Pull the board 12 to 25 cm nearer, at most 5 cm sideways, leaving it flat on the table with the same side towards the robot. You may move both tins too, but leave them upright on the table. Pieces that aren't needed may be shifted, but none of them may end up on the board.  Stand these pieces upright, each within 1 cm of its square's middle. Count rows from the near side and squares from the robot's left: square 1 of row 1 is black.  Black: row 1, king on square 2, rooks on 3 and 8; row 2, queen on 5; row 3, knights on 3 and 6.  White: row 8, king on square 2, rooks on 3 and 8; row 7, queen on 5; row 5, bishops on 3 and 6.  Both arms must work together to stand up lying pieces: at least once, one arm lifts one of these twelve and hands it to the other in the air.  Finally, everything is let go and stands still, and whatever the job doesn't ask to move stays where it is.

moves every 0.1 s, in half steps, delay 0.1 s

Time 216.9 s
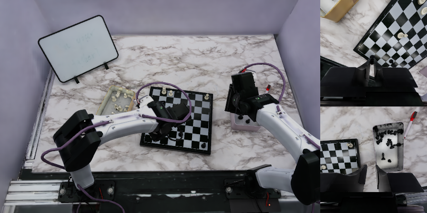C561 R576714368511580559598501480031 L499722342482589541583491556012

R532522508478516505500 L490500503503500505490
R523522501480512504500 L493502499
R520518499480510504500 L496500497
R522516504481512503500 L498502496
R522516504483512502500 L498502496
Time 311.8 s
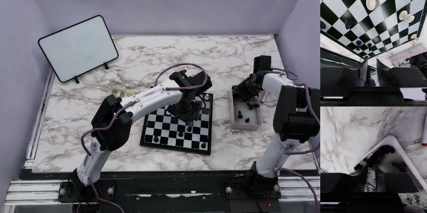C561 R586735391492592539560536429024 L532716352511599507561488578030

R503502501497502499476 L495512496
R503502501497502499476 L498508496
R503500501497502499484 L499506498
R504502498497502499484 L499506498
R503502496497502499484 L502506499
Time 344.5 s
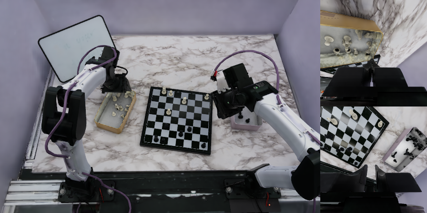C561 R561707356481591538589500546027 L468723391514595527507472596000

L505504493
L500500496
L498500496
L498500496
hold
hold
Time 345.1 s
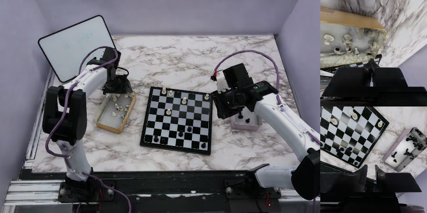C561 R561707356481591538589500546027 L469724390515596525508473596000

hold
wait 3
L507506496498502501500
L513512491496504502500
L514522492494504501500
L512534496492502502500
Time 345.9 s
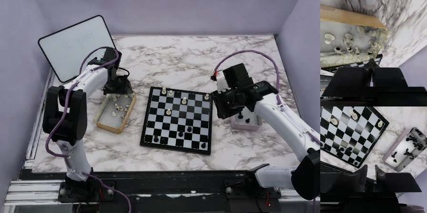C561 R561707356481591538589500546027 L470724389515596524509474596000

L505540502490500503500
L504536507492500502500
L506524511
L506514515498500501500
L507506517
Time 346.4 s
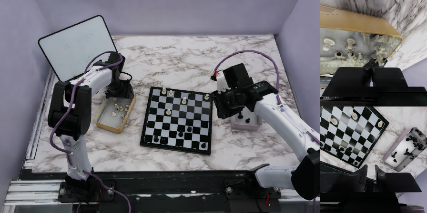C561 R561707356481591538589500546027 L471732388514598517510482598000

L505506518500500500500
L503506514
L503506514
L498506505
L493506499
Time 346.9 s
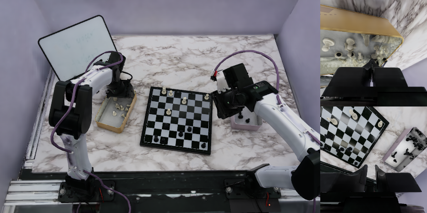C561 R561707356481591538589500546027 L471732388515598517510482598000

L488506495499498503500
L485508490497496504500
L481508485497496504500
L477508478495496503500
L475508475495496503500
L476506472493496504500
L480504479495496503500
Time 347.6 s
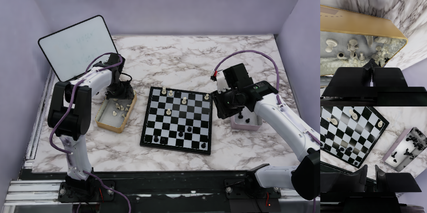C561 R561707356481591538589500546027 L471733386515598515510483598000

L479482491504496503500
L481464499509496500500
L480464501510496502500
L485462510512496501500
L488470511509496500500
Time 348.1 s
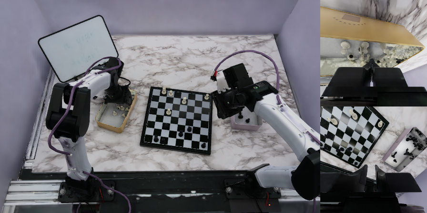C561 R561707356481591538589500546027 L469734382514598512509486599000

L487478509507496501500
L487478509507496501500
L487478509507496501500
L489480508507496501500
L493486504
L496494502
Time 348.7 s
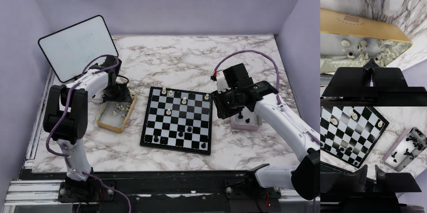C561 R561707356481591538589500546027 L468730383514598516508483598000

hold
L499504503
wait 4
L503482505506502499500
L504464507510502497500
L504432507520504496500
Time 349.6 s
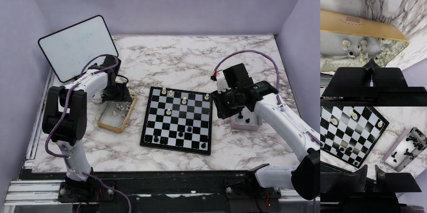C561 R561707356481591538589500546027 L468730383514598517508482598000

L504404507528504494500
L501412502528518501514
L498438496522530507507
L494476489513544516509
L493494488509552520500
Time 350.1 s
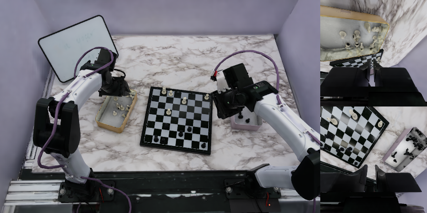C561 R561707356481591538589500546027 L468716384516594530513468594008

L492492489509556522508
L492486493512558523505
L491482496514558522508
L491478500516558521506
L492476502517560523509
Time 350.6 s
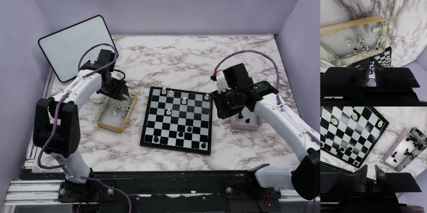C561 R561707356481591538589500546027 L466718380514595528544469584017

L493474504518560522506
L493474504518560522509
L493474504518560522506
L492472506520560521506
L492472506520560521500
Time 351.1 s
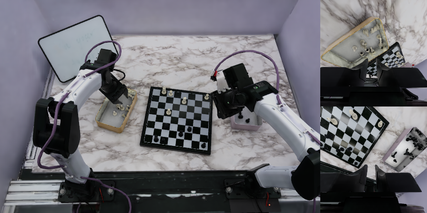C561 R561707356481591538589500546027 L463718378512595529573472562030

L494472506520560521500
L496476505520562521500
L497478504520562521500
L499482503520562521500
L499486503520562521500
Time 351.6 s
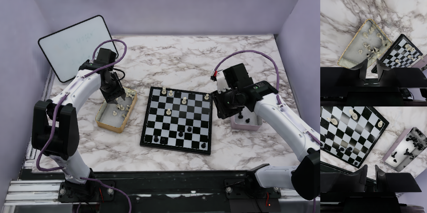C561 R561707356481591538589500546027 L461717377511594531590477537031

L499492503518562520500
L500498500518562520500
L500500500518562520500
L500500500518562520500
L501498502520562521500
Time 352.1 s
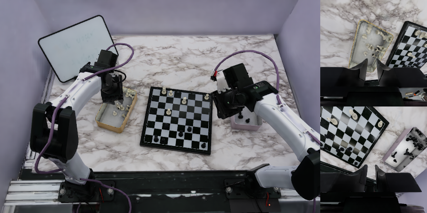C561 R561707356481591538589500546027 L459718375511594533599488502031

L501498506520562521500
L500498504520562521500
L503494510516548514500
L507492512514532509500
L510490515513520502500
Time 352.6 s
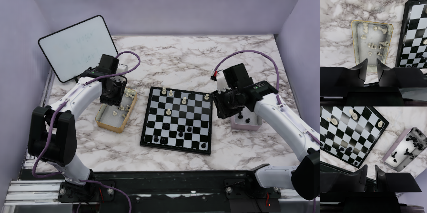C561 R561707356481591538589500546027 L457719374511593534597498475031

L511490512510514502500
L512490510509512500500
L512490510508510498500
L512490510508506498500
L508494507505504497500
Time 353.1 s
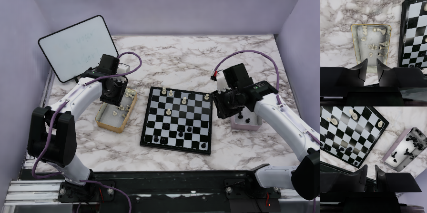C561 R561707356481591538589500546027 L457719375512592537595500469031

L505498504
hold
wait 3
L504498503496486493500
L508494507495472487500
L511490512494460480500
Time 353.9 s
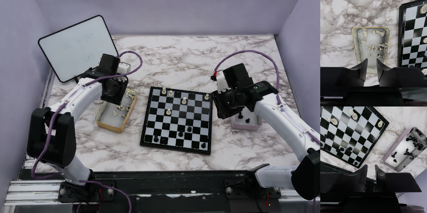C561 R561707356481591538589500546027 L458718376513591539595500469031

L514486518494452476500
L514482522494448476500
L517480527495446473500
L515484528493444474500
L514492526490444473500
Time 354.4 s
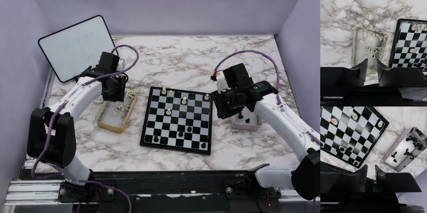C561 R561707356481591538589500546027 L461715377514590541599488493031

L511496526490444473500
L511498526490444473500
L511496528492442472500
L512496532493442474500
L512498535493442474500
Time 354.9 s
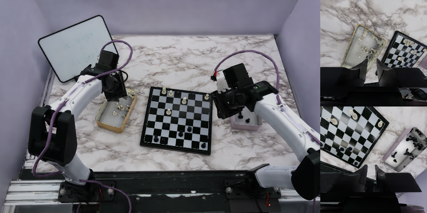C561 R561707356481591538589500546027 L463715379514590541594475523031

L512498539495442473500
L510500540496442475500
L509500543498442474500
L508502541498442474500
L508506541496442475500
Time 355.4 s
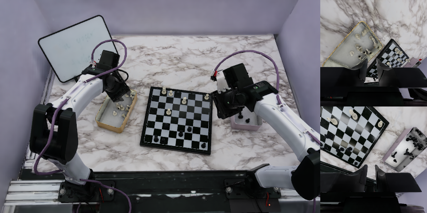C561 R561707356481591538589500546027 L467715382514589542576463553031

L508514536495446478500
L507524530494452480500
L504522525495464487500
L500526518496474493500
L498532510496484497500
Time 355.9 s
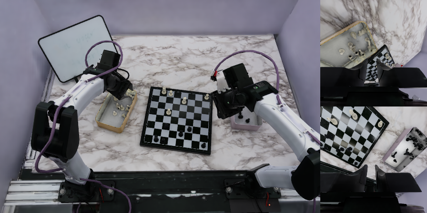C561 R561707356481591538589500546027 L469716386515588545559456568031

L498538505496488500500
L499540503495492503500
L502540504495494503500
L502534504496496505500
L497530504496496505500
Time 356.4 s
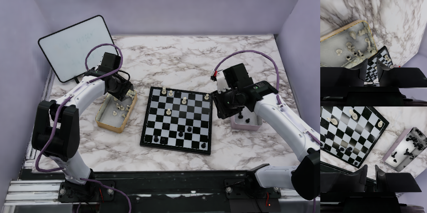C561 R561707356481591538589500546027 L470718386515588545555454570031

L496524505496494505500
L496524505496494505500
L495524503496494505500
L495524503496494505500
L494522501495496503500
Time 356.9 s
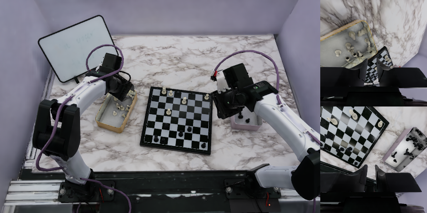C561 R561707356481591538589500546027 L470720386514588545555455570031

L496514500
L497504499
hold
hold
hold
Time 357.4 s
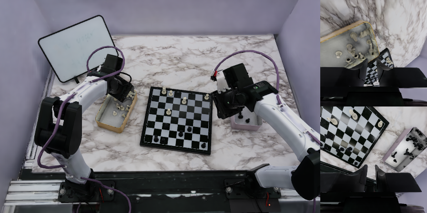C561 R561707356481591538589500546027 L469722386513589544554457572031

L499506503498500501495
L499514507496500502495
L501526511492500502500
L503534514492500502500
L506532520492500502500
L510520527496500502500
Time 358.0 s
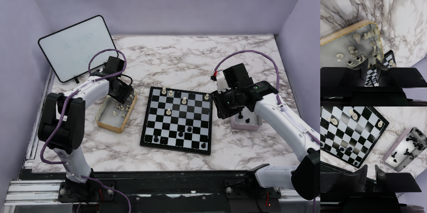C561 R561707356481591538589500546027 L469728385511592538555463575027

L510506531
L511500530502502499500
L512498527
L510502524500502500500
L510508519
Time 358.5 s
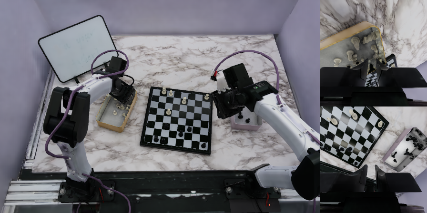C561 R561707356481591538589500546027 L470732388510593536555465575027

L509514513496502500500
L509520509494502501500
L507520505492502502500
L504520500493502504500
L503520494493502504500
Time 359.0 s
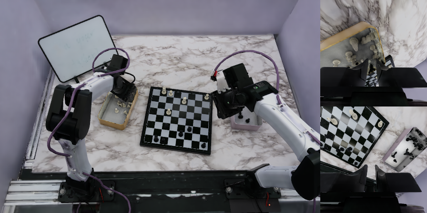C561 R561707356481591538589500546027 L471732391511592537555463575027

L502520490491502505500
L502520490491502505500
L500520491491502505473
L499520489491502505473
L494522485489502506484
